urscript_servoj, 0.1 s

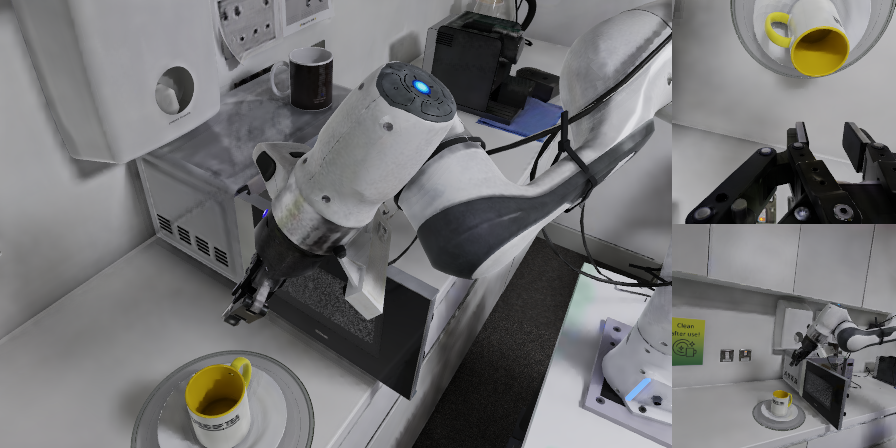R joints 16 16 37 -91 -30 130 42, 530 532 279, 48 20 -86, -38 92 1, 34. Camera 230 820 745, 39 -66 -65, -85 -52 2
servoj([0.2834, 0.2733, 0.6436, -1.5875, -0.5306, 2.2700, 0.7268])
rq_move(156)

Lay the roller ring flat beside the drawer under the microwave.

servoj([0.2138, 0.0797, 0.6449, -1.7417, -0.4274, 2.2527, 0.7509])
